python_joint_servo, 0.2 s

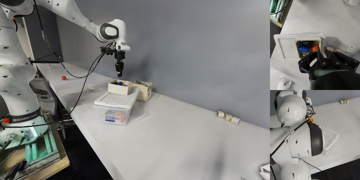R joints -18 -5 4 -117 0 114 40, 521 -130 226, 0 0 -100, 80 59 0, 24. Camera 63 -749 370, 67 67 -32, 71 -70 5
arm.servo_j([-0.320, -0.079, 0.073, -2.050, 0.001, 1.996, 0.698])
arm.gripper.move(0.024)

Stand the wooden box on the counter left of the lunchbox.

arm.servo_j([-0.319, -0.063, 0.075, -2.096, -0.002, 2.055, 0.701])
